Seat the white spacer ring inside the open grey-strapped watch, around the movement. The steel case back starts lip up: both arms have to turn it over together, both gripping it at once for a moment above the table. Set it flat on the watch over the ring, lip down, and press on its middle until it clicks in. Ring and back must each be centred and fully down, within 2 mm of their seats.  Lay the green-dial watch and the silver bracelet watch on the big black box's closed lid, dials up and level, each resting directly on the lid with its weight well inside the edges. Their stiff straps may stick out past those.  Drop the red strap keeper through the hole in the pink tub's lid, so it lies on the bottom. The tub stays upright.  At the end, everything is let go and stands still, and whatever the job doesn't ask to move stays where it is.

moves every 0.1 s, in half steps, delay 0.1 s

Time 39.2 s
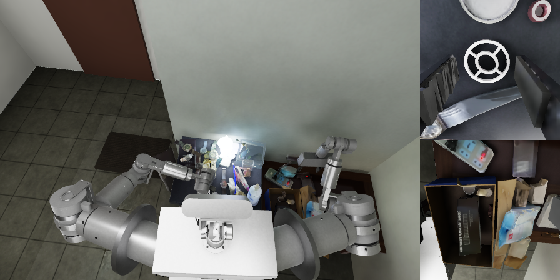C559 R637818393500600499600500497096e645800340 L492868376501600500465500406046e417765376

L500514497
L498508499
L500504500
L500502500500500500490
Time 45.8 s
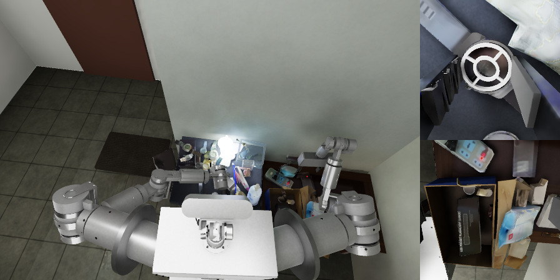C559 R637818393500600499600500497096e645800340 L519868389513599511570499429039e437768358

hold
hold
L501500498
L501500496
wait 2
L500500500502500501507
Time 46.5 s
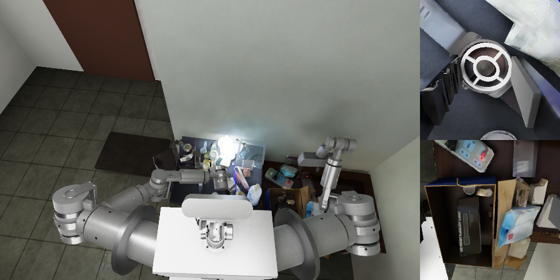C559 R637818393500600499600500497096e645800340 L520867389513599511570499428039e437768358

L500500500502500501507
hold
hold
hold
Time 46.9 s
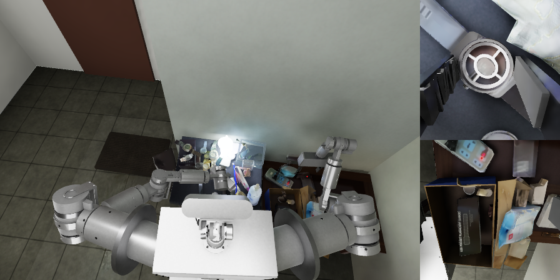C559 R637818393500600499600500497096e645800340 L520868389512599512570500428045e438768357

hold
hold
hold
hold
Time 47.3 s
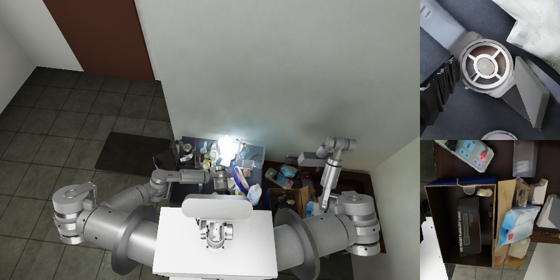C559 R637818393500600499600500497096e645800340 L520868389512599512570500428045e438768357

hold
hold
hold
hold
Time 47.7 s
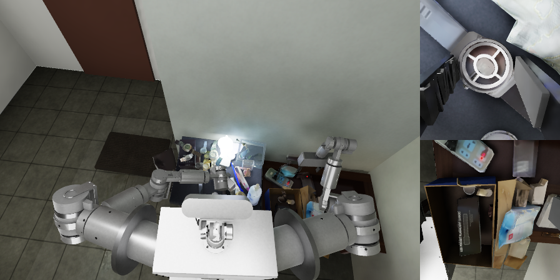C559 R637818393500600499600500497096e644800340 L520868389512599512570500428045e437768358

R464476496506486502460 L500476500
R429452494513472506460 L500454500
R417446495515468507478 L476446513488494490511
R419446494513468509490 L451446521477486481511
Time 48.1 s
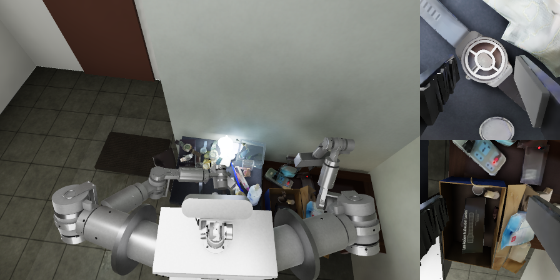C559 R628811392497600505599503511057e641799342 L519861388513599509570497429049e433767362

R420448495513468509500e476486532 L440448530474482481500
R417446495515468507500e476484535 L441448526473484480500
R420446495516470506500 L444446526476484479500
R417446495515468507500 L441446526476484479500
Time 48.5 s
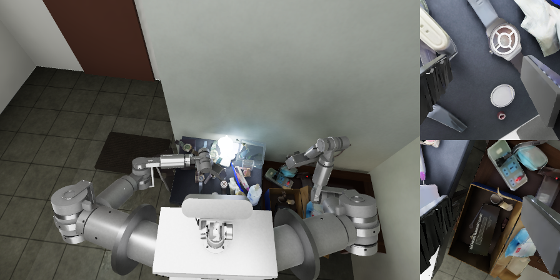C559 R610800390489598513593506535052e634796349 L507850392528596492576473441056e410769375

R419446494513468509500 L442448525474484481500
R416444494515468507500e465472541 L441446526474484481500
R416444494515468507500e469468542 L442446525476484479500
R420444495515468507500 L441448523474482478500
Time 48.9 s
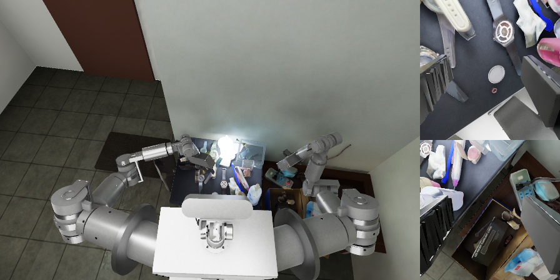C559 R589786388478595521580506560051e622790358 L494836398547586477576448460056e388771379

R417446493515468507500 L441448523474482478500
R417446493515468507500 L441446526474484481500
R417444493515468507500e463462537 L442446525474484481500
R417444493515468507500e470458538 L442446525476484479500
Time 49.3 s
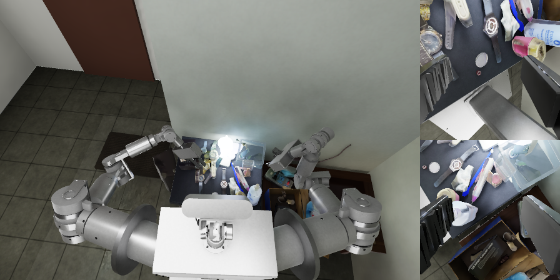C559 R574776387468592524565503576051e613784364 L483825402561573469571432479056e374772379

R456468496507482504500 L466472516486490488500
R488492498 L490496505
hold
hold
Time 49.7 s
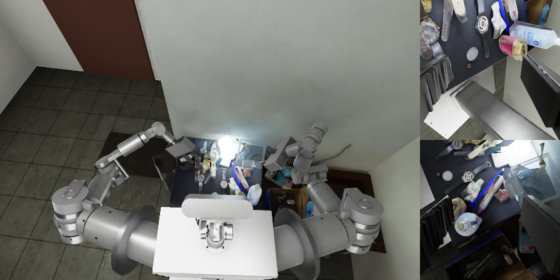C559 R566771386463590524556500583051e610780368 L477820404567566467567426489056e367773377

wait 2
R493502502e498502499
R473510504497494500500e492506494
R446524504494486498500e483510489
R422540505491482495500e476512482
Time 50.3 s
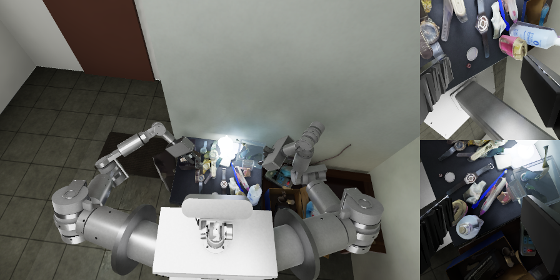C559 R561772387462590522553502585051e608781367 L477820404567566467567426489056e367773377

R404558502488478495500e470516477
R389576498488476492500e465518473
R382598491488476490500e462518470
R381616483489474488500e462518468
